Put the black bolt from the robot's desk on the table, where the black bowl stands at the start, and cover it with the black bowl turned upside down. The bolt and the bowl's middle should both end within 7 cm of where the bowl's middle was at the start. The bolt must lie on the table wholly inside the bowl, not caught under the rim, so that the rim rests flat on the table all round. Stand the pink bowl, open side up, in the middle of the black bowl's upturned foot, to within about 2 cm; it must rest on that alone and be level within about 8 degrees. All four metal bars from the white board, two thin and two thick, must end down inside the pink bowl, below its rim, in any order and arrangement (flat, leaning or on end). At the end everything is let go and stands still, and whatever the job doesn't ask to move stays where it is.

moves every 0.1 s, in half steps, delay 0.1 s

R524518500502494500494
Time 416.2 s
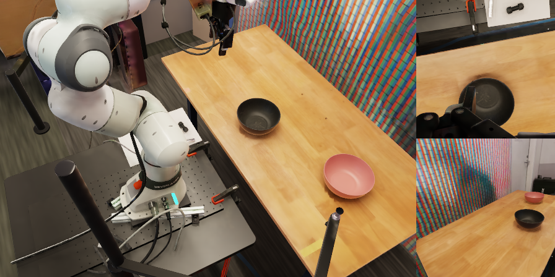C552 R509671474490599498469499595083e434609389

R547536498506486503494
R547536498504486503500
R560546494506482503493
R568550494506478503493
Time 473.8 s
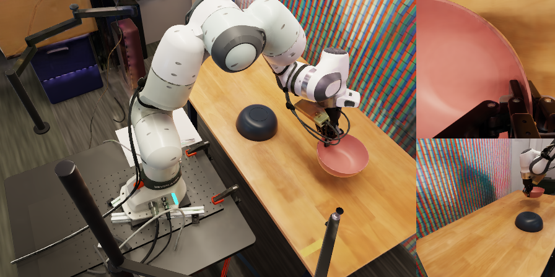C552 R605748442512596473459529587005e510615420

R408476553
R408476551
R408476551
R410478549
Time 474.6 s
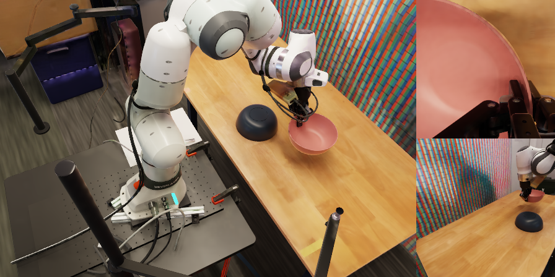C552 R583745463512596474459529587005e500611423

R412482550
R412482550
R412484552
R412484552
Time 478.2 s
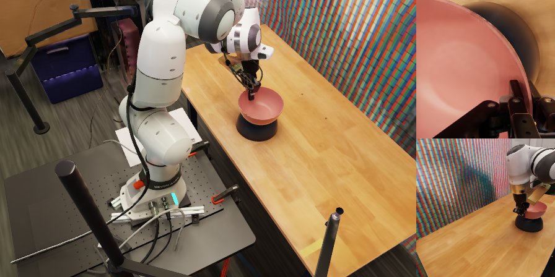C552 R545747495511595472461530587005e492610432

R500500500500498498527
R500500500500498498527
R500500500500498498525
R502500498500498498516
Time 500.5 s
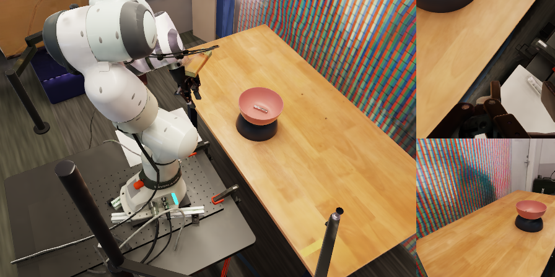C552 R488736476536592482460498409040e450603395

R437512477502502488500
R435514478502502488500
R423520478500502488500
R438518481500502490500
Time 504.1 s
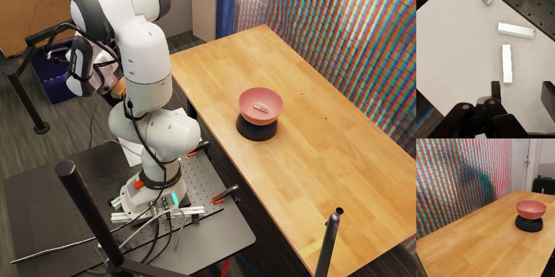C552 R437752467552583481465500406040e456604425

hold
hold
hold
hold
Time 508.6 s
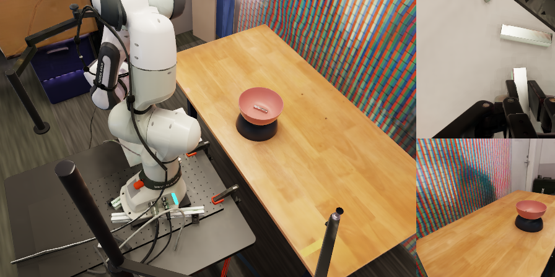C552 R446767464549585480463499407013e462609439

R510430500
R515450496
R519468493
R518480489
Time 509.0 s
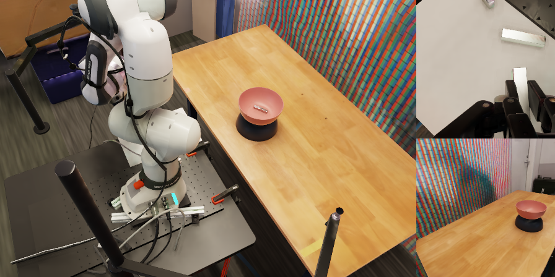C552 R445760465550585482464501407013e459606430

R514484490
R512486490
R509486493
R507490497
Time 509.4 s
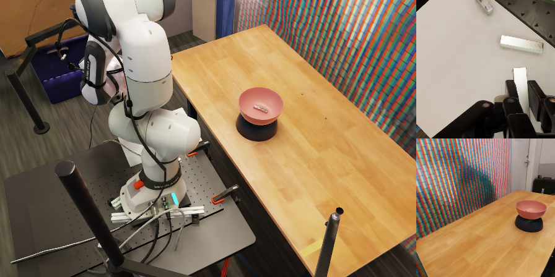C552 R446759464550584480464500407013e458605428

R504494499
hold
hold
hold
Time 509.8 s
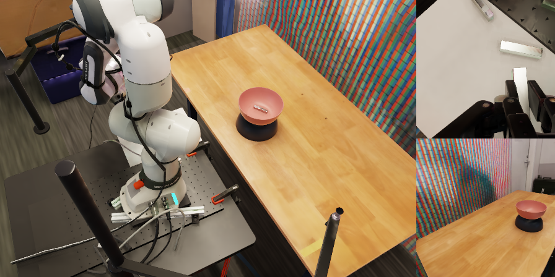C552 R447758464551584481465500406013e457604425

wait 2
R514476502499502504490
R530450503
R569426512505502505490
R602408518511502504490
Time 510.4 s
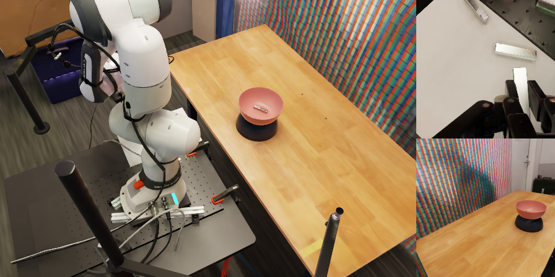C552 R449755463547585476462495408013e455603417

R617410518514500502490
R617420516514500502490
R603432512511500504490
R568454506508500503490
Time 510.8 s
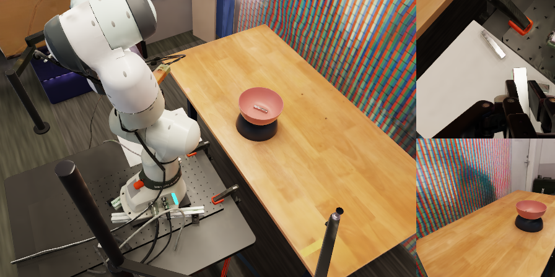C552 R466743466545587479460498408013e450603397

R564460503508500503490
R566464503505502505490
R578460506505502507490
R564468505503502505490
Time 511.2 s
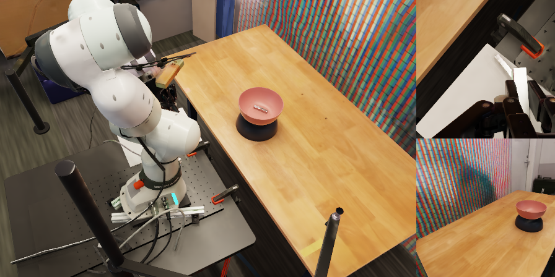C552 R475738467543588481459500409013e448604388

R570468506503502505490
R578468506504502503490
R592466508503502505490
R576474507
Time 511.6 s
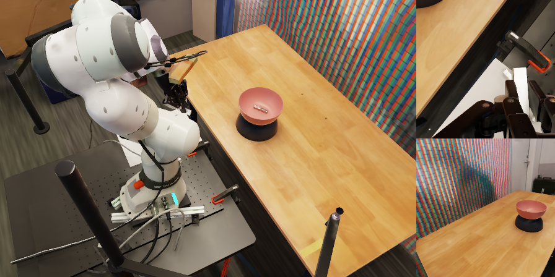C552 R485734468539590481457499410013e448605384

R580474508504502501490
R583476510504500501490
R595472515504500503490
R578478516
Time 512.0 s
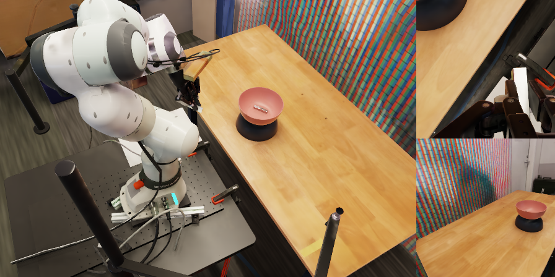C552 R496730468536591481455499411013e447606383

R582480520504500503490
R588482521504502503490
R599482523506502503490
R579490522
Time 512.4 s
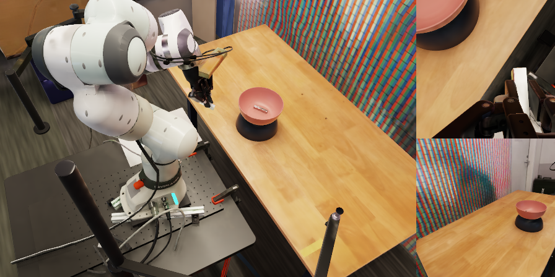C552 R507727468534592483454500411013e447605384

R583496523501500504490
R589500524501500504490
R603500524501502504490
R586504521
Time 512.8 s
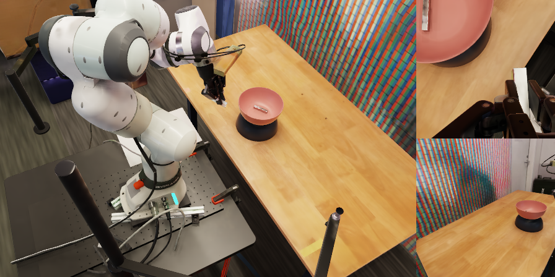C552 R518725470531594484452501412013e450604388

R588512521499502504490
R594518522501502504490
R606522523501502506490
R588522519
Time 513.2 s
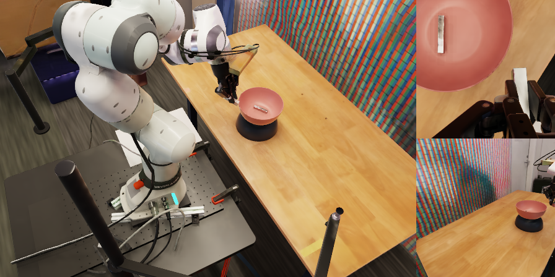C552 R528725471528595485451501413013e455602395

R588534519
R590548520499500504490
R592556520
R586570517499502504490
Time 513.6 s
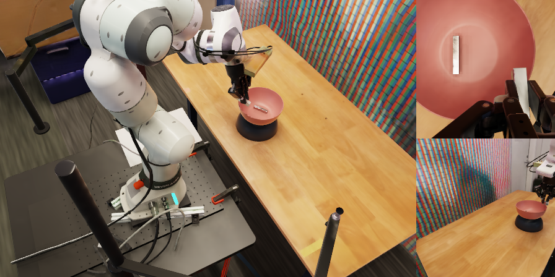C552 R539728472526596486449501414013e463601402

R576576515
R563576513
R547560512
R537554510
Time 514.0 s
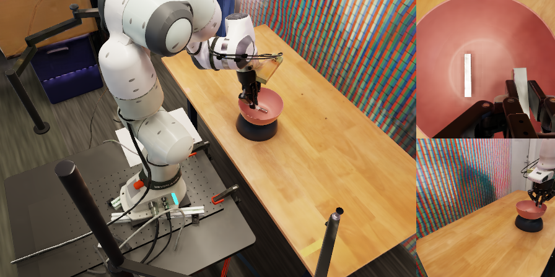C552 R546736473523596485449499414013e471601410

R531548509
R527544509
R523542506
R523540506
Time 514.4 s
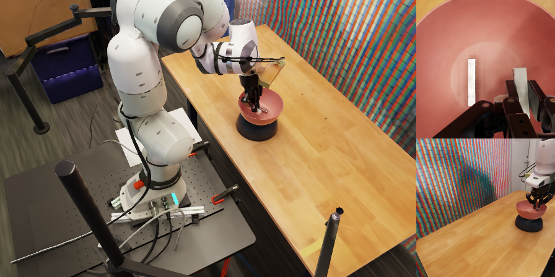C552 R547741474523596485450499414013e476602414

R521538506
R521538506
R520538503
R520534503
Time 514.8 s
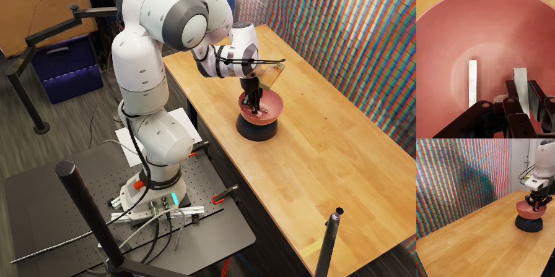C552 R548744474523596485450499414013e478603416

R518528503
R518522503
R517518505
R518518503
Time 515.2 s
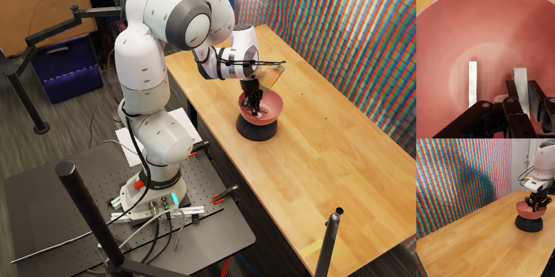C552 R548745474523596485450498414013e480603417

R516518503
R512518502
R508514503
R504508503
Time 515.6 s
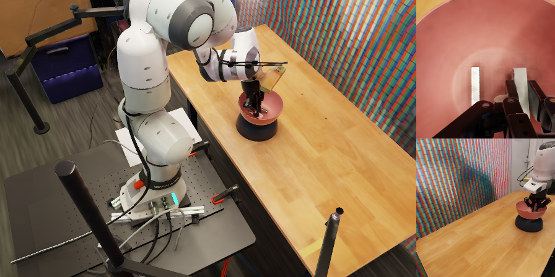C552 R550747474524596485449499414013e481603418

R501500504
R500496502
R498494502
R496496499
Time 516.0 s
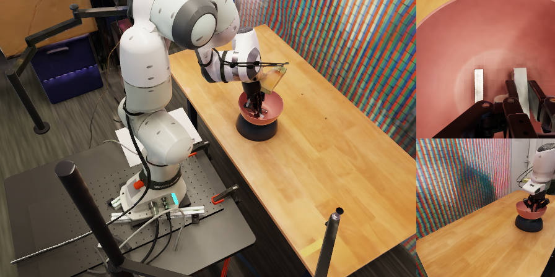C552 R551748474524596485449499414013e483604419

R496496499
R496496497
R496496497
R499496496
R499496496
R499496496
R497496495
R496498497
R497500495
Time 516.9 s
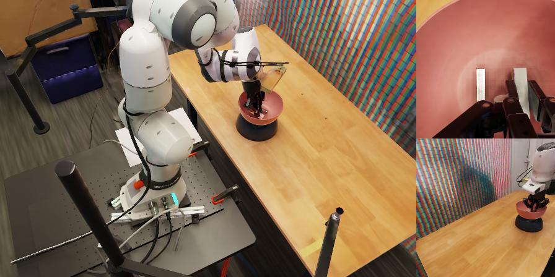C552 R551747475525596485449500414013e482604419

R495500495
R497500495
R496500497
hold
hold
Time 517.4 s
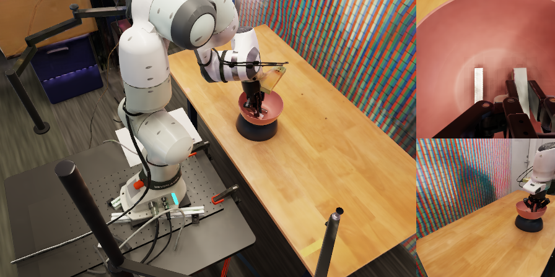C552 R550747474525596485449499414013e482604419

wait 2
R500500500500500502514
R500500500500500502509
R500500500502500502509
hold
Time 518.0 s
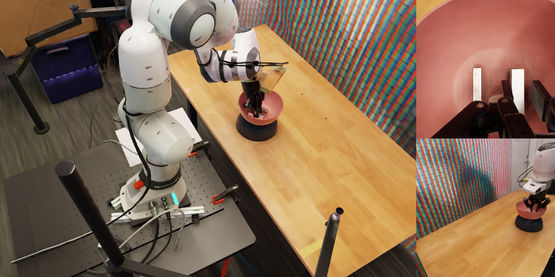C552 R550747474525596485449499414021e482604419

hold
hold
hold
hold
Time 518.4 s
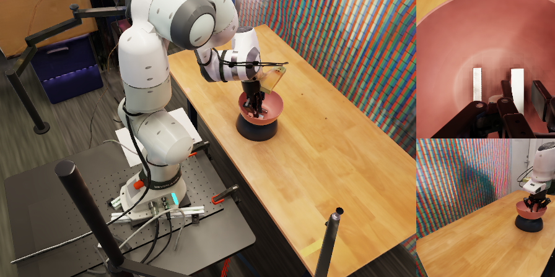C552 R550747474524596485449499414022e482604419

hold
hold
R500480502
R496458501
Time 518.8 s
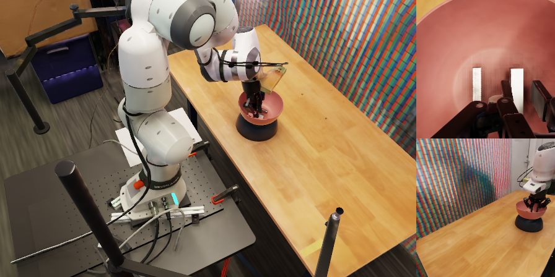C552 R550747474523596485449499414022e481603418

R488434500498506498500
R476416498496512497500
R453408500492522497500
R439406502492530497500
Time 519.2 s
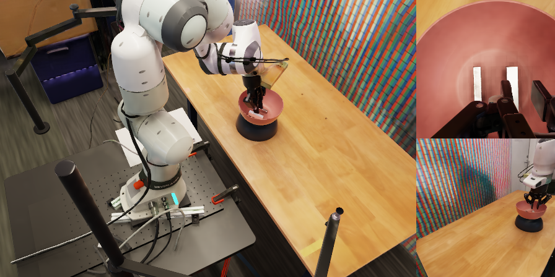C552 R548738474522596484445499417022e475602413

R422420503490540496505
R416434504491546494505
R437456503493536495500
R435472503491540494500
